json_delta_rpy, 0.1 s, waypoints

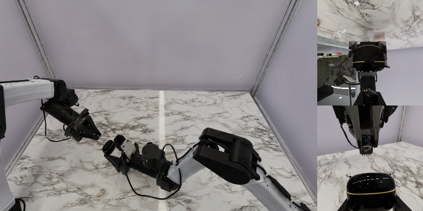R 262 160 79, 42 91 -3, 91 -42 4, 52. L 280 208 148, -29 -81 -51, 93 -36 4, 17. Camera -158 -6 673, 75 -1 -66, 0 -100 2

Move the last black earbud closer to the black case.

{"right": {"position": {"x": -0.9, "y": -3.0, "z": -8.5}, "rotation": {"roll": -1.6, "pitch": 0.9, "yaw": -0.2}, "grip": 0.44}, "left": {"position": {"x": 10.0, "y": 50.0, "z": -40.0}, "rotation": {"roll": 22.7, "pitch": -8.7, "yaw": -9.2}, "grip": 0.17}}
